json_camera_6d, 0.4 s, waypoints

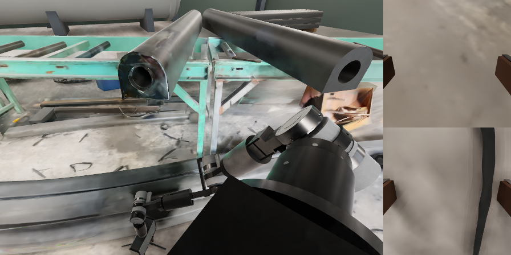R -212 588 885, -1 80 60, 30 -57 76, 74. L -737 716 445, -59 27 76, 62 -46 64, 74. Base. Head -52 37. Camera 1016, 1 -80 -60
{"right": {"position": [-0.212, 0.588, 0.885], "rotation": [-0.952, -0.187, 0.241, 0.305, -0.570, 0.763], "gripper": 0.074}, "left": {"position": [-0.737, 0.716, 0.445], "rotation": [-0.520, -0.847, -0.107, 0.616, -0.459, 0.640], "gripper": 0.074}, "base": [0.000, 0.000, 0.000], "head": [-0.903, 0.643]}

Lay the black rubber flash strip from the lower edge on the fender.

{"right": {"position": [-0.212, 0.588, 0.884], "rotation": [-0.950, -0.190, 0.248, 0.312, -0.569, 0.761], "gripper": 0.000}, "left": {"position": [-0.737, 0.716, 0.445], "rotation": [-0.520, -0.847, -0.107, 0.616, -0.459, 0.640], "gripper": 0.074}, "base": [0.000, 0.000, 0.000], "head": [-0.902, 0.643]}
